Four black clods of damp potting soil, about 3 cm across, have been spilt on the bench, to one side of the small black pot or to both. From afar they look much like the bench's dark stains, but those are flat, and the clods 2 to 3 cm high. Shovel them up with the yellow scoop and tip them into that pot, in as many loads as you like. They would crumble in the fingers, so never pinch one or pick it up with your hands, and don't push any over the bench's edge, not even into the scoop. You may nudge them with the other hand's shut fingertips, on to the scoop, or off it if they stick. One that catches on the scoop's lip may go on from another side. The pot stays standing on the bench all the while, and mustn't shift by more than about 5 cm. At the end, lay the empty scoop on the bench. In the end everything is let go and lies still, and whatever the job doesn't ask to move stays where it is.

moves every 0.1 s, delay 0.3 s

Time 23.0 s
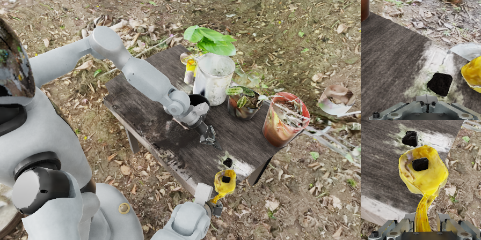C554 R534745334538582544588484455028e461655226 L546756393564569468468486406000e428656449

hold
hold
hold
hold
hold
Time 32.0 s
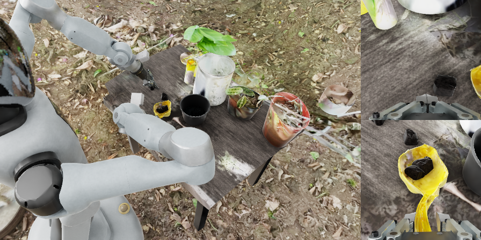C554 R474745426526582551596483479028e509644324 L472756484549586511511506401000e365635475

R500504512495500498490 L512512503
R501503514495500497490 L514514503
R503503512496501498490 L513512504
R502503507497501499490 L510511503
R502502504498501499490 L508511502
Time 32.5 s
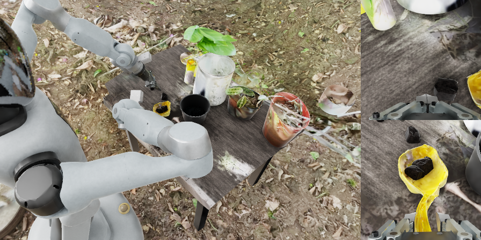C554 R473746428527584548596481480028e508644329 L475759485549586511511506401000e369636475

R501502501 L506506493
L505501483
L505499476
L505499474
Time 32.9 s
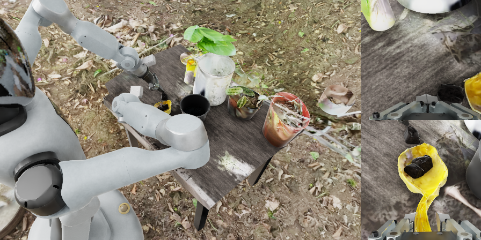C554 R474747431529585544595478480028e506644334 L479764486549586511511506401000e374639475

L504499474
L503498474
L502498474
L502497474
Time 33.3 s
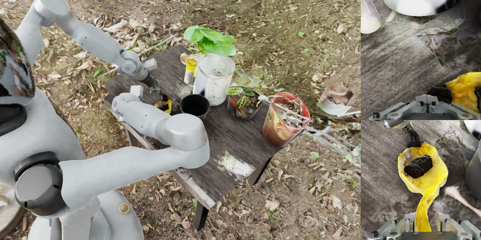C554 R474747431529585544595478479028e506644334 L481763478549586512512507401000e376639475

L501497474
L501496475
R501501499503499501490 L498487495499499499500
R502500498507497502490 L496479515
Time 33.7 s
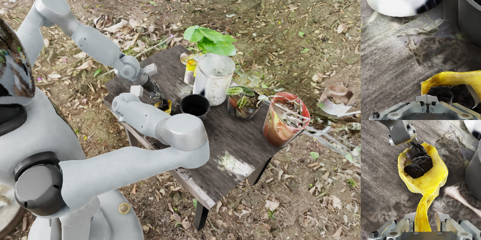C554 R474747431529585544595478479028e506644334 L481763469549586512512507401000e377638475

R502500497507498503490e508511475 L496480523500497500500
R501500501505496503490e505507481 L489485524500495500500
R500499507504492502490 L482486526499493500500
R504498506503493501490 L482490522498494500500
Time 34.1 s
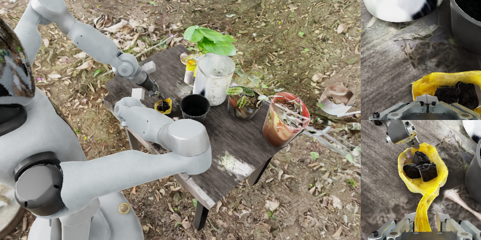C554 R475747431527583549596481480028e508645330 L480757469550586511513505401000e373636475

R508496509501493500490 L481494518498494499500
R507495514500490499490 L475497521498491500500
R509494516500490499490 L473499522498490500500
R509496515500490499490 L475500520498491499500
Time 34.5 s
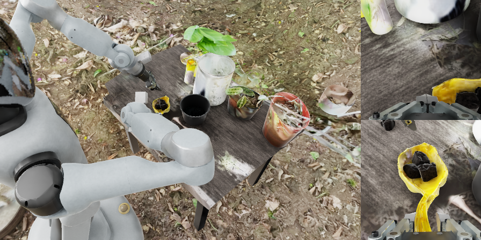C554 R475748433519581555598485489028e509646324 L475752479549586514521504402000e365634475

R508496515500490499490e496481509 L474503520497491499500
R508495514500492499490e495479511 L476504519498491500500
R507494511501495498490 L485502511499495500500e491497498
R506496508500496499490 L489504509499496500500
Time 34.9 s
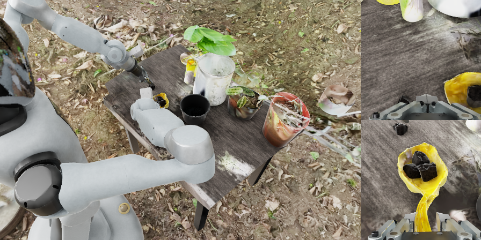C554 R476747438510582557599485504028e509642324 L465751488548586518534501406000e355635475

R502498507500495500490 L489506508499496500500
R505496508500496499490 L488507509499496500500
R504497506500497499490e496488507 L489506508499496500500
R502496506501497499490e496487507 L492505507
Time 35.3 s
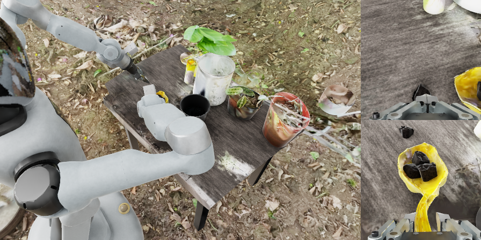C554 R478746441506582557598484513028e508637327 L459752492547586520541499409000e350635474

R503496505501497499490 L493505506500498500500
R503497504 L493504505500498500500
R502497505500498500490 L493504505499498500500
R501497505 L493504505499498500500
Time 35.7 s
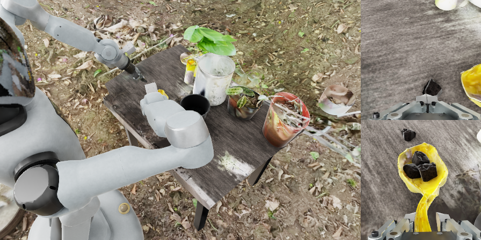C554 R479746443504582557597483517028e507634329 L456754495546586521545498411000e348636474

R502497504500498499490 L494504504
R501497502 L496503502
R501497502 L498501501
R501498502 L498501501
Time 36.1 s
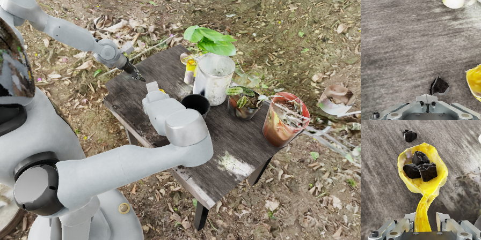C554 R479746444502582557597483520028e506634330 L454755497546586522547497412000e347637474

R501498502
R500498501
hold
hold
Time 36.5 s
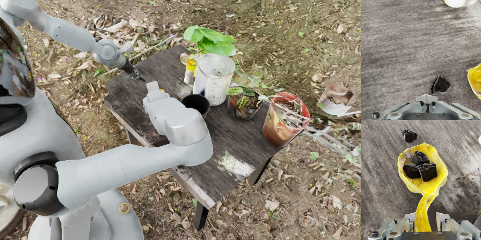C554 R480745445502582557596483520028e506633330 L453756497546586521547497412000e347637474

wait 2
R496501506498500498490 L505506504
R493503511495501496490 L510513507
R492502514496500496490 L512513508
R496501512497500496490 L512511508
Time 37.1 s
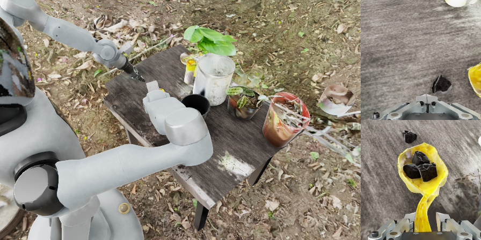C554 R480745445503582557596482521028e506633331 L453756498546586521548497412000e347637474

R499502507497501497490 L510510507
R498502505e493494513 L510509505
R500501502e495493508 L512504495
R502501500 L515499485
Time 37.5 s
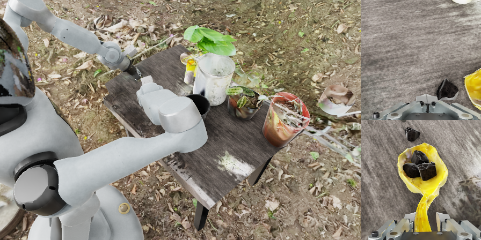C554 R477747449507585552595478522028e503632339 L456762500545587521547497412000e354639475

L516497478
L516497476
L516497477
L516497476
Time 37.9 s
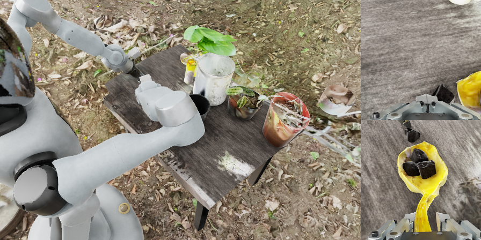C554 R476747450508586551595478522028e501631342 L460764498545587522548497412000e359639476

L515496476
L514496476
R504497496502500502490 L504486493
R509495493505499505490 L494477510
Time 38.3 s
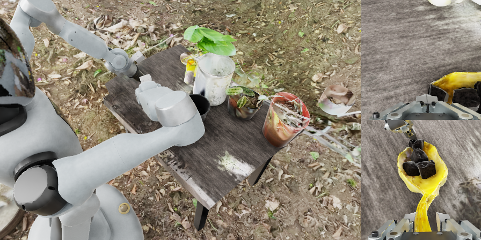C554 R477747450508586551595478522028e501631342 L465763491545586522548497412000e362639476

R510495493506500505490 L492477518
R516488489504499504490 L489482513501501500500
R518480486503496504490 L487481511501502499500
R528473486503497501490 L487484507500502499500e474499497
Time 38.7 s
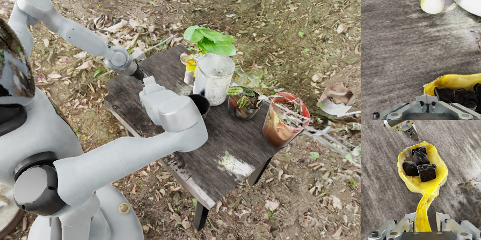C554 R479746449505583555596481521028e503630337 L466757490545586522548497412000e360637475

R526472488502497500490 L488489502500503499500
R522474488501497500490 L492489499500503499500
R525475487500497499490 L491489499500502499500
R527476486500497498490 L489490499500503499500
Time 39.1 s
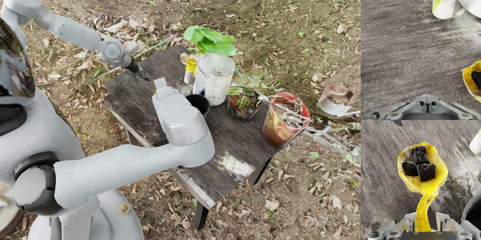C554 R487738443498581558596484525028e506626325 L460751495546586521545498411000e351636474

R528477487501497498490 L489490500500503499500
R529480487501497499490 L489489501501503499500
R531483485500497499490 L488489500501503499500
R533484485500497499490 L487490499500503499500e481496493
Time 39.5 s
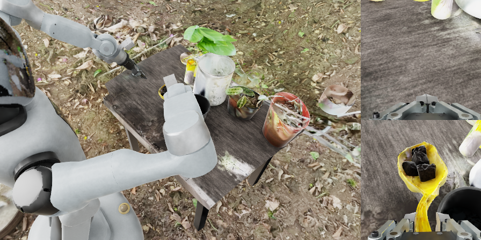C554 R496729438496581558594483530028e506620317 L456747495548585520542498409000e343636473

R533485485501496499490 L488488500500503498500e481496493
R534487485501496499490 L487488501500504499500
R534489484500497499490 L486490500500503499500
R535491484501497499490 L487488501501503498500
